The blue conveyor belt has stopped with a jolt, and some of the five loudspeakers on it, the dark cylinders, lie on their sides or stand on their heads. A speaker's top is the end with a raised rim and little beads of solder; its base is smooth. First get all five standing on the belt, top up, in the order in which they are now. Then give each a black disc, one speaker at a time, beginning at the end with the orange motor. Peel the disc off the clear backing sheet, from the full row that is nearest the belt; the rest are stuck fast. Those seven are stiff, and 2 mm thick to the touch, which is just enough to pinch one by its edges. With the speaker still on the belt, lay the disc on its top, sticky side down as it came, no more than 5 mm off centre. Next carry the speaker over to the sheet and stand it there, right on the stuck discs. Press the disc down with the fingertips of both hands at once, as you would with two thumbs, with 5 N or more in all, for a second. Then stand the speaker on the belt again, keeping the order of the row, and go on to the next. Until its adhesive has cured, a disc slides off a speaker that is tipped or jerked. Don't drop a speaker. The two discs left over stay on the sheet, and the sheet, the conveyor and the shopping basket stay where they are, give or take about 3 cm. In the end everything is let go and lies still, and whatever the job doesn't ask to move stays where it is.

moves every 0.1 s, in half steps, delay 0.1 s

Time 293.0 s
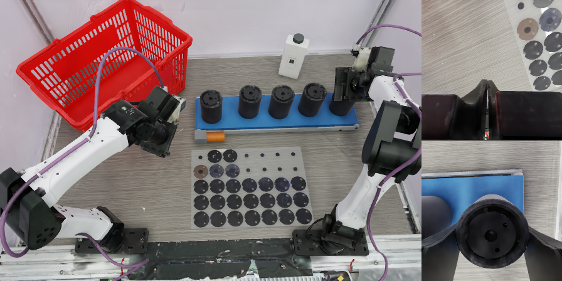C561 R607712409502578563600499499073 L463697353512592538593503463000

R500502500500500500514
R499490510
R495482515507498498500
R495482515507498498500
R497482516507498498500
R499468510507498498500
R496452505507498498500
R496410505510498497500
R496370507514498496500
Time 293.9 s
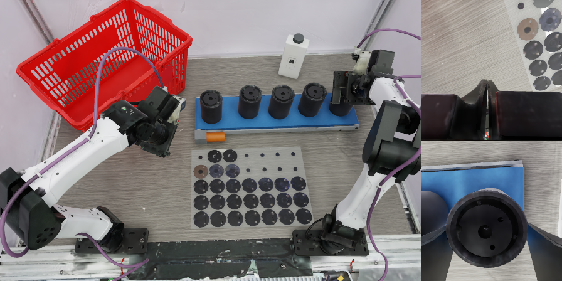C561 R608714406502580560600500498087 L463697353512592538593503463000

R495346503523498495500
R494340494527498494500
R482366458533496496500
R476390433539496498500
R471430418529496501500
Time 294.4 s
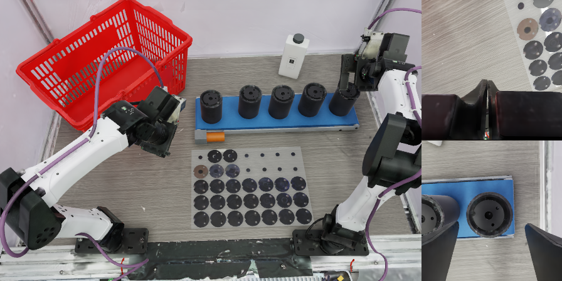C561 R607693405504572569600497498087 L463697353512592538593503463000

R476458420520498505500
R488472462513498504500
R492490487507496504500
R494498500505496504500
R496498501
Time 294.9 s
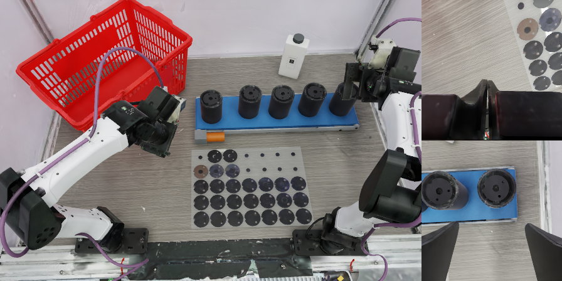C561 R604686394504566575600498497087 L463697353512592538593503463000

R496498501
R496498501
R497496501
R497492501
R499490502
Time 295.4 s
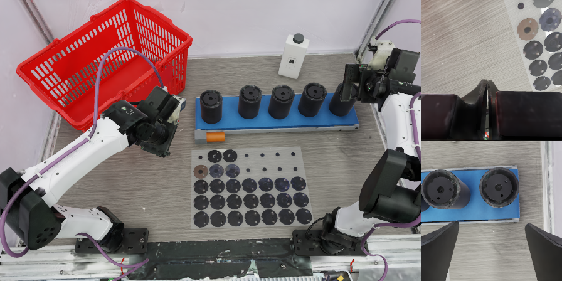C561 R604687393502565576600499498087 L463697353512592538593503463000

R500492500
R500494500
R501494498
hold
hold
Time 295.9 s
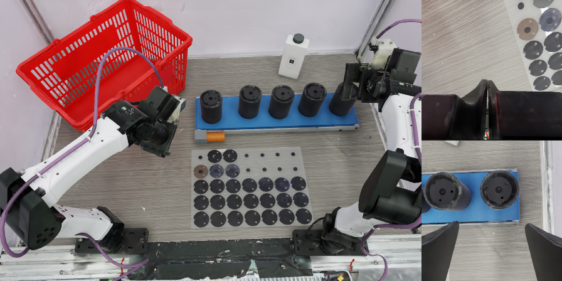C561 R603686394502564577600499499087 L463697353512592538593503463000

hold
hold
hold
hold
hold
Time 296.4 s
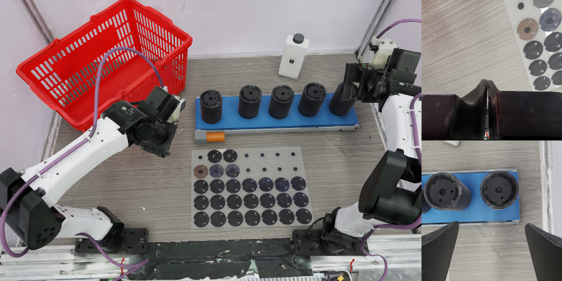C561 R603686394502564577600499499087 L463697353512592538593503463000

hold
hold
hold
hold
hold
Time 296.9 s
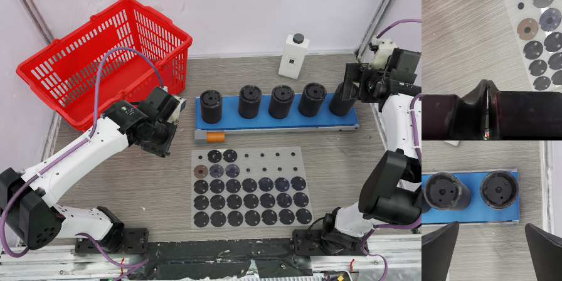C561 R604686394502564577600499499087 L463697353512592538593503463000

hold
hold
hold
hold
hold
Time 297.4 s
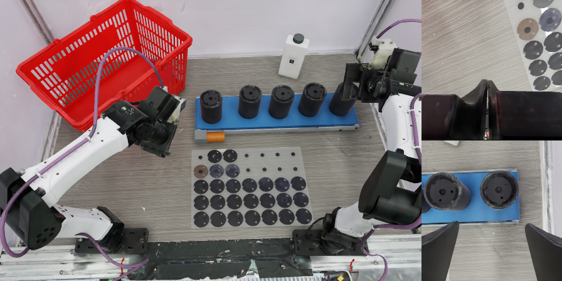C561 R604686394502564577600499499087 L463697353512592538593503463000

done
